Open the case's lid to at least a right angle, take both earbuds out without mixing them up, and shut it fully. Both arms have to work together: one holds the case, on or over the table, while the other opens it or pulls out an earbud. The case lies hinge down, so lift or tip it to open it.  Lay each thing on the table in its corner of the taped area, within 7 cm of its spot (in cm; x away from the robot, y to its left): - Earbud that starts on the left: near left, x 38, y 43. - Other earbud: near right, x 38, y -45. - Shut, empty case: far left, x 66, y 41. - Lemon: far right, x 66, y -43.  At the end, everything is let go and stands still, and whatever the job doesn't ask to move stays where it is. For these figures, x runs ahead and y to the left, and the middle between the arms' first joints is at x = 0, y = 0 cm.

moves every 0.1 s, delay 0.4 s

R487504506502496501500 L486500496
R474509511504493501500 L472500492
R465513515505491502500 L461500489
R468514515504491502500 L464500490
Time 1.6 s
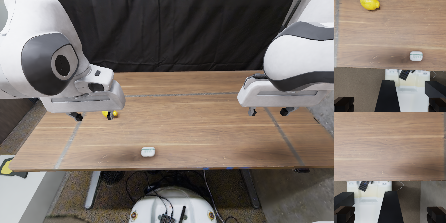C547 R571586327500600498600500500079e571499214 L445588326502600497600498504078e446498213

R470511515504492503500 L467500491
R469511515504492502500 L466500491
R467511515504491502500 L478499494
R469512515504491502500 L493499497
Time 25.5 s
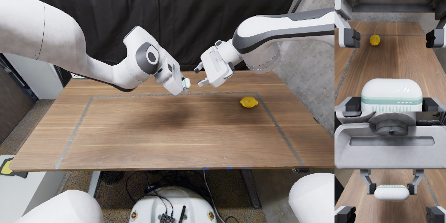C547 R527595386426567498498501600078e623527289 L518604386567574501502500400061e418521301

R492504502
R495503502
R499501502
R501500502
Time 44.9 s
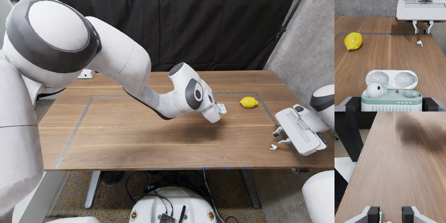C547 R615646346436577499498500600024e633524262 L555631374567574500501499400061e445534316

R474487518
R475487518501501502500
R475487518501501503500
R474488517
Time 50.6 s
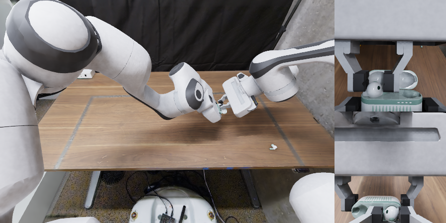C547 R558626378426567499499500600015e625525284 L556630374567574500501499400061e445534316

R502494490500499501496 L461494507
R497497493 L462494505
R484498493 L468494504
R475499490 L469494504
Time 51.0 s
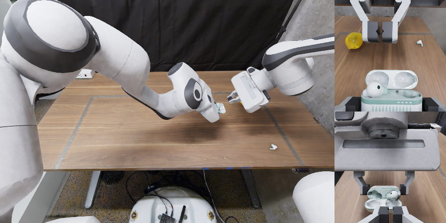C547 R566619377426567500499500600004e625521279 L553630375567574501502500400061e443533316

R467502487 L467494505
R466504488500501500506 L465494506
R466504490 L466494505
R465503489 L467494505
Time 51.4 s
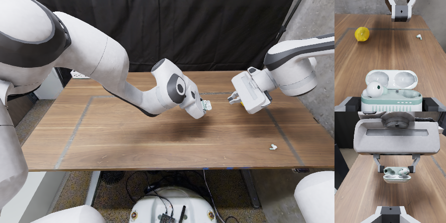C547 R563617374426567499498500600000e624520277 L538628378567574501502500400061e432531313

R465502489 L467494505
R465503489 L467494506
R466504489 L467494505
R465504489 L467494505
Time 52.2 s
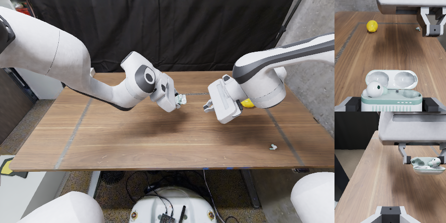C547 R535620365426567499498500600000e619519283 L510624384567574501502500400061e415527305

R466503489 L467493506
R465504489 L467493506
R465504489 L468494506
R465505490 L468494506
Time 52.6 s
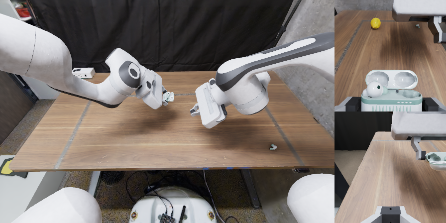C547 R521622361426567499498500600000e616520289 L496622386567574501502500400061e409526300

R466505491 L467494506
R466505491 L467494507
R466505492499501499500 L467494507
R465505492 L468494507
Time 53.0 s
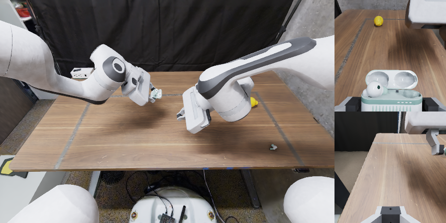C547 R506623356426567499498499600000e610522296 L482620389567574501502500400061e404525296

R465505492 L467494507
R465506492500501499500 L467495507
R466508493 L467495507
R465508494500502499500 L467495507
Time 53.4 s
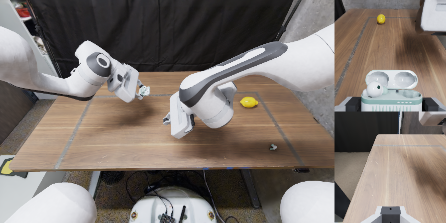C547 R492625352426568499499500600000e603524303 L468617392567574501502500400061e400525292

R464507495499502499500 L467494507
R465507495499502498500 L467495507
R465507495499502498500 L468495507
R465508496500502497500 L468495508
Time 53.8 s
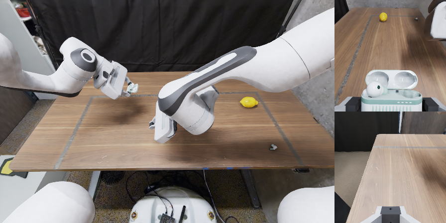C547 R478627349427569500500500600000e591526310 L454615395567575501502500400061e397526289

R465509495500502497500 L467495508e488511497
R465509497500503497500 L466495507e487513498
R465508497500503497500 L480497504
R466509497499502497500 L495498502
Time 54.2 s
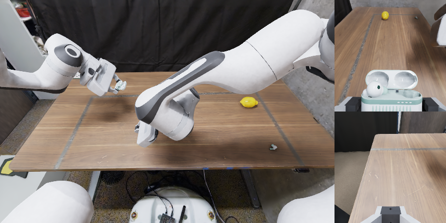C547 R464630346429570501502500600000e577528314 L440613397567574501502500400061e394527288

R465508497499502497500 L506499501
R466509497499502497500 L503500501
R465509497500503497500
R465509497499503497500 Le494505497
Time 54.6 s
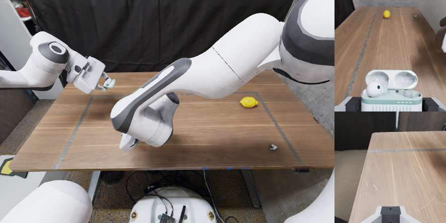C547 R449633344432573504505500600000e560529314 L429612399567574501502499400061e390531287

R465509497499502497500 Le494505497
R466509497499502496500
R466509498500502496500
R464508497500502497500e463509479
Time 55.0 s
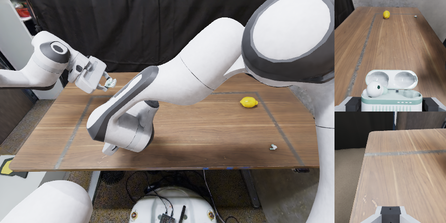C547 R435636343435576505509500600000e544531310 L430612400567574501501499400061e391531287

R464509496499503497500e466513480
R467512498499503497500
R468514499499502496500
R468512497499502497500
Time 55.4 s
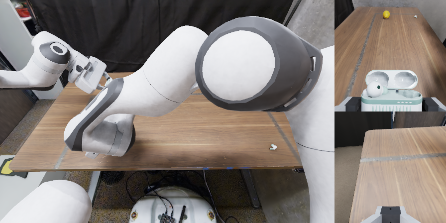C547 R420639341438578507511500599000e527533302 L430612400567574501501500400061e389532287

R481509499 Le495505498
R490514501 Le494505498
R495517502
R492518501500500499500
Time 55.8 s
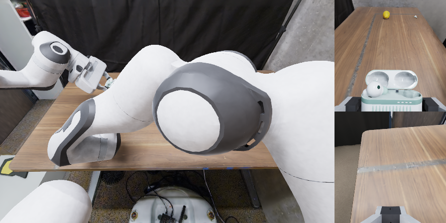C547 R407643339442581508515500599000e515538295 L430612400567574501501499400061e389532287

R493510499
R497507499
R501508501
R502512501
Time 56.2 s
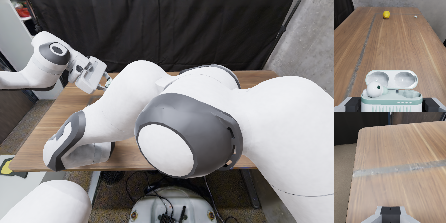C547 R402648339443582509516500599000e509544292 L430612400567574501502499400061e388533286

R500511500
R499508499
R500508500
R500509500
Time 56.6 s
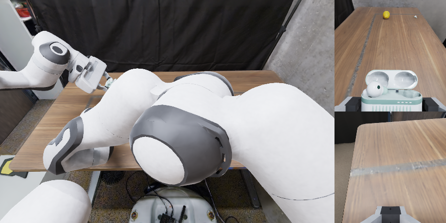C547 R401652339444582509516500599000e508547291 L430612400567574501501499400061e388533286

R500506500
R500503500
hold
hold
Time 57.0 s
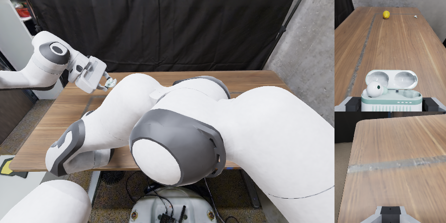C547 R401655339444582509516500599000e507549292 L430612400567574501501499400061e388533286

hold
hold
hold
hold
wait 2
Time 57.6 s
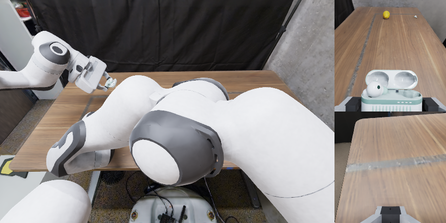C547 R401656339443582509516500599000e507550292 L430612400567574501501499400061e388533286

R507487500500500500521
R513474500500500500521
R521465502500500500515
R524468504
R528480508
R529485512
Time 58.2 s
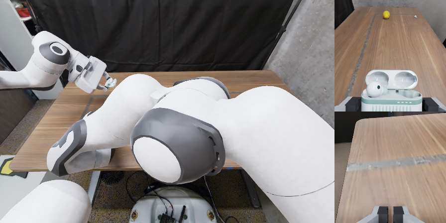C547 R402653339443582509516500599013e508548293 L430612400567574501501499400061e388533286

R531487514
R531487515
R531488514
R530488514
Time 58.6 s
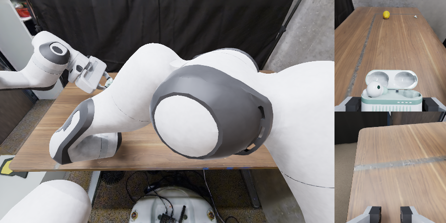C547 R411642342443582509516500599021e516536294 L430612400567574501501499400061e388533286

R530488514
R531488515
R530488516
R529487516
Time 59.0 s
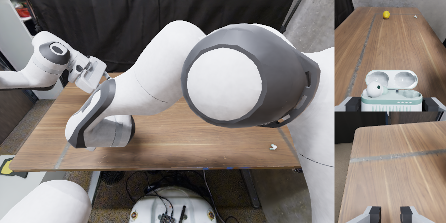C547 R424637349443582509516500599021e526529299 L430612400567574501501499400061e388533286

R526486518
R524484520499499501500
R519483523499498503500e524495508
R516482525500498503500e523498509
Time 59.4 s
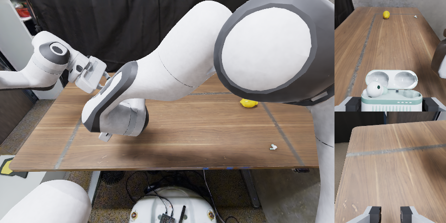C547 R436632356443582509516500599021e535524301 L430612400567574501501499400061e388533286

R510482528500498504500
R504483528500497504500
R498482529500496505500
R497483530500496504500
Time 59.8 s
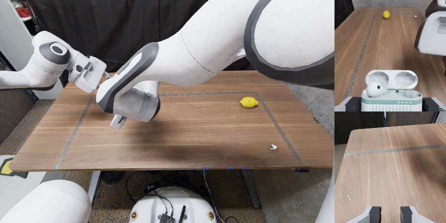C547 R445625365441581508514500599021e544521303 L430612400567574501501499400061e388533286

R494483529500496505500
R492482530500497505500
R492482530499497505500
R492483530499496505500
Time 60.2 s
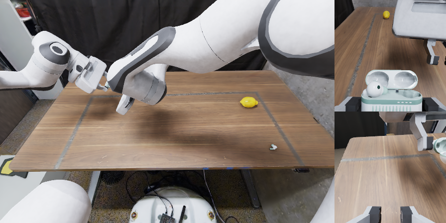C547 R447618377436577506510500600021e550522307 L430612400567574501501499400061e388533286

R492483530500496505500
R492483530500496505500
R489488524500497504500
R488493518500498502500
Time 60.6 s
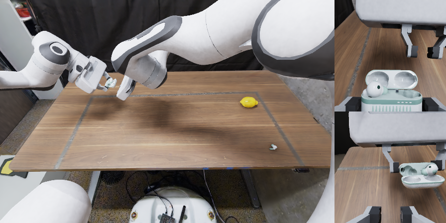C547 R444610389431572503505500600021e551527311 L430612400567574501501499400061e388533286

R489499512500499501500
R493499506
R494500504
R493503502
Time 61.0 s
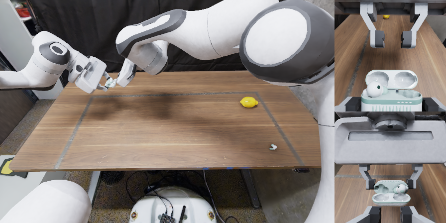C547 R442604400426568500500500600021e550533315 L430612400567574501501499400061e388533286

R490505502
R491505503
R494503503
R493503502
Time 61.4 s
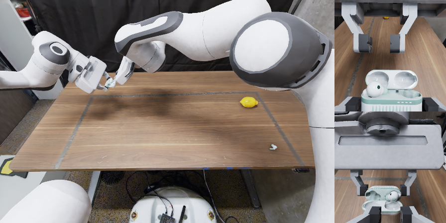C547 R439603403426567499499500600021e548537316 L430612400567574501501499400061e388533286

R493502502
R495502501
hold
hold
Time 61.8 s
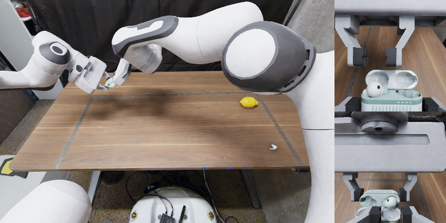C547 R436605404426567499499500600021e546540317 L430612400567574501501499400061e388533286

hold
R497503499
R495505500
R495504500
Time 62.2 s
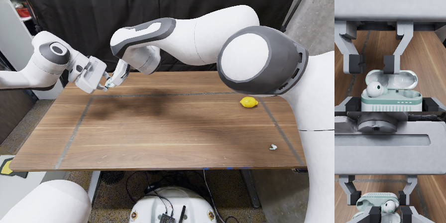C547 R434605404426567499499500600021e544541317 L430612400567574501501499400061e388533286

R495504501
R495504501
R495504500
R494505500
R495504501
R496503501
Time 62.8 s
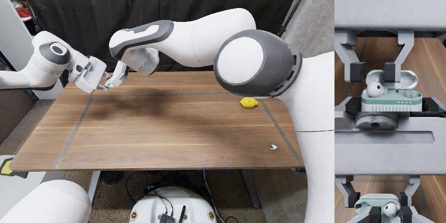C547 R433607404426567499499501600021e543543317 L430612400567574501501499400061e388533286

R497502500
hold
hold
hold
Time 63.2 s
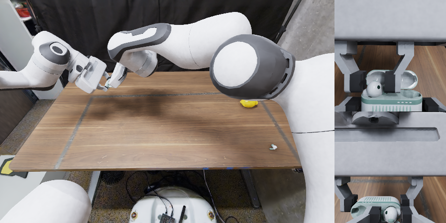C547 R431608404426567499499501600021e542544317 L430612400567574501501500400061e388533286

R499501500500500500495
R499501500500500500495
R499501500500500500491
R500501501500500501493
R500501500500500501495
R499501500500500501494
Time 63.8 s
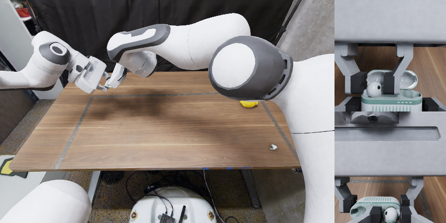C547 R431609404426567499499501600017e541545317 L430612400567574501502500400061e388533286

R499501500501500500495
R499501500501500500495
R499501500500500500506
hold
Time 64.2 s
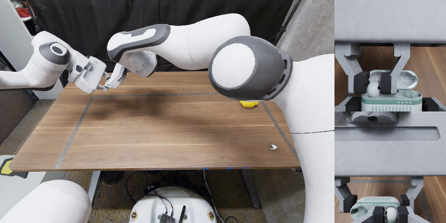C547 R431609404426567499499501600014e541545317 L430612400567574501502500400061e388533286

R502499498
R504497497
R509493496
R511490497
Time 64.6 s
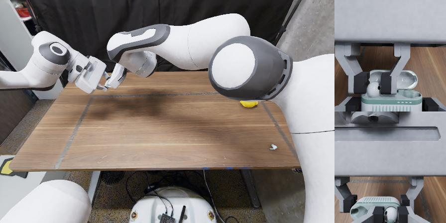C547 R431609404426567499499500600014e541545317 L430612400567574501502500400061e388533286

R518483498 L496502501
R523476498 L493503501
R519480498 L491505501
R509491497 L495503500
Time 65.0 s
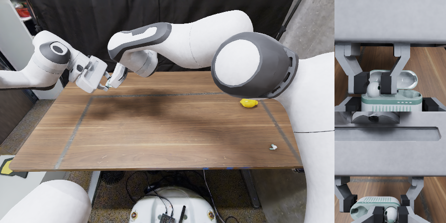C547 R432608404426568499500500600014e543542317 L431611399568574500500499400061e388533286

R498505497
R498503499
R502496501
R503496500
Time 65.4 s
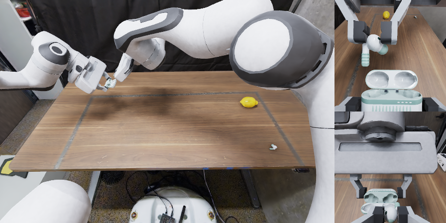C547 R439600404426568499499500600014e548536316 L430612399567574500501499400061e388533286

hold
hold
hold
hold
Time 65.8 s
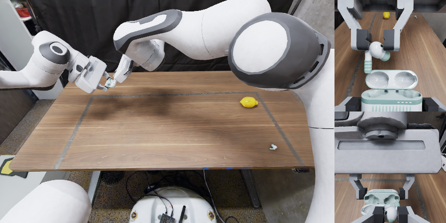C547 R439601403426567499499500600014e548536316 L430612400567574501501499400061e388533286

hold
R505496493
R510492486
R511497478
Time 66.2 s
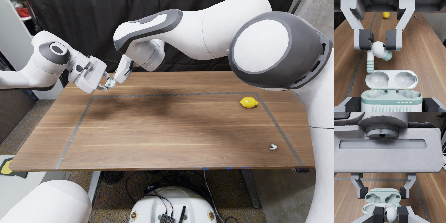C547 R439601403426567499499501600014e548535315 L430612400567574501501499400061e388533286

R508506474
R502518472
R501521471
R502519471
R502518471
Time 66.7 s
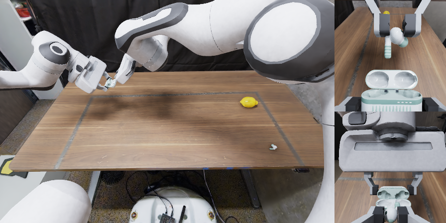C547 R442600397426567498499501600014e552530313 L430612400567574501501499400061e388533286

R501519471
R501520471
R499520471
R497520472
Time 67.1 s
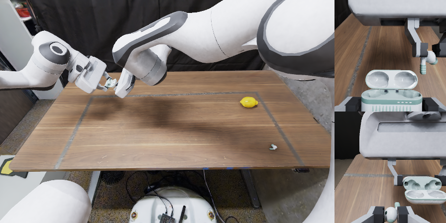C547 R442608386426567499499501600014e554528312 L430612400567574501501499400061e388533286

R493520473501501499500
R491520474
R486519475500502498500
R483518476500503498500
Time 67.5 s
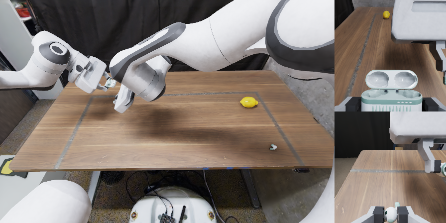C547 R441616373426567499499501600014e555527312 L430612400567574501501499400061e388533286

R480518479500503496500
R478517480500503496500
R475516483500503496500
R474515485500504496500
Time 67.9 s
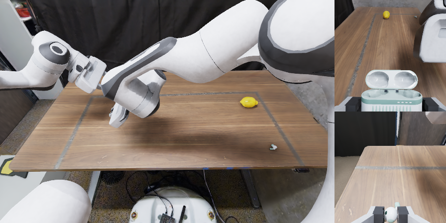C547 R437624363427569500500501600014e552529313 L430612400567574501501499400061e388533286

R473516486500504495500
R471514487500504495500
R470513487500504495500
R472515487500504495500
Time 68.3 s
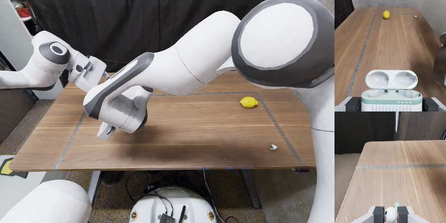C547 R428631354431572502504501600014e541532310 L430612400567574501501499400061e388533286

R472516487500503495500
R472515487500503496500
R473515488500503496500
R476516489500503496500
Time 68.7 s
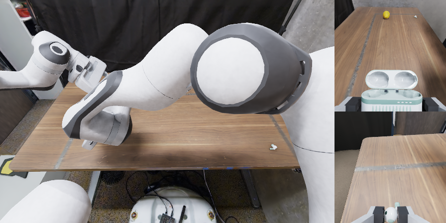C547 R416636347436577506510501600014e526534303 L430612400567574501501499400061e388533286

R485511495500502497500
R491512499
R495514501500501499500
R494517499
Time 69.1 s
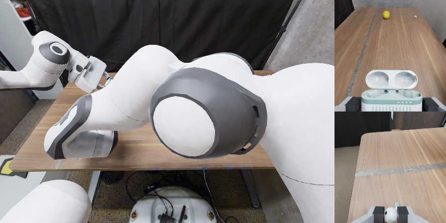C547 R405643341441580508514501599014e514539294 L430612400567574501501499400061e388533286

R493510497
R496505499
R500506502
R501509502
